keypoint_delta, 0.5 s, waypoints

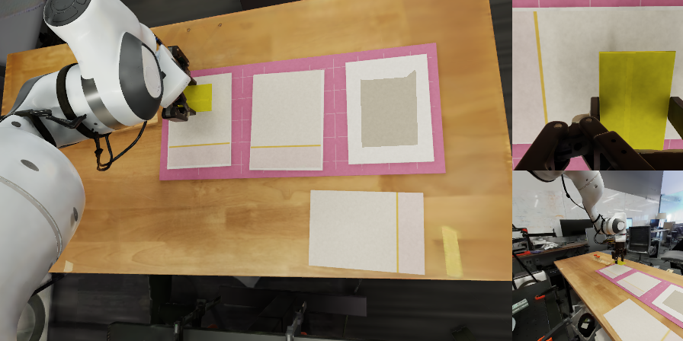R -319 641 267, -3 100 2, 0 -2 100, 59. Camera 706, -26 95 16, 97 26 0

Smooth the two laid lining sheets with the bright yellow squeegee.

R493535543507500537506503456
